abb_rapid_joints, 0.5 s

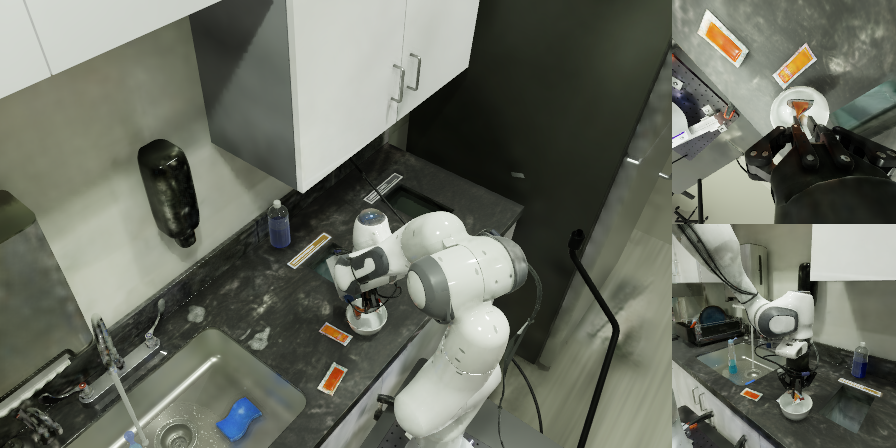R joints -21 -8 -13 -152 -3 144 98, 342 -233 83, 0 1 -100, 76 -65 -1, 23. Camera -178 678 1419, 41 -59 -70, -82 -57 0
MoveAbsJ [-21.3,-8.3,-13.3,-152.4,-3.1,144.1,98.2], vmax, fine, tool0;
g_MoveTo 22.7;

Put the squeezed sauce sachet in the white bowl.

MoveAbsJ [-20.9,0.7,-13.2,-153.0,0.7,153.9,95.6], vmax, fine, tool0;
g_MoveTo 0.0;
